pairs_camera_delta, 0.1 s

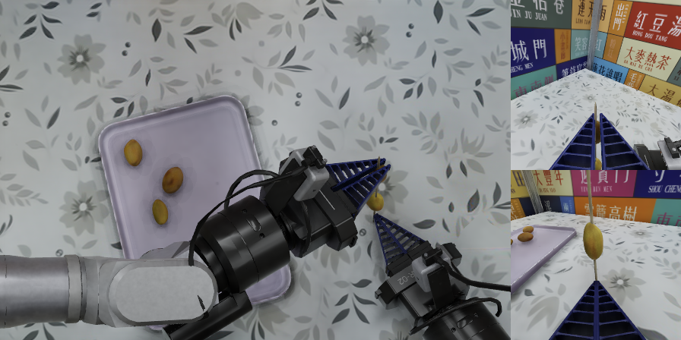R 169 69 1130, -52 -76 39, 85 -51 14, 2. L 147 -4 968, 84 -47 27, 54 75 -39, 8. Camera 1151, 0 -26 -97

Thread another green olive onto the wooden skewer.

R: position x=+1 y=+2 z=+1 rotation rx=-0.4 ry=+0.3 rz=-0.2 grip=-2 | L: position x=+0 y=+1 z=+1 rotation rx=+0.0 ry=+0.2 rz=+0.0 grip=-1
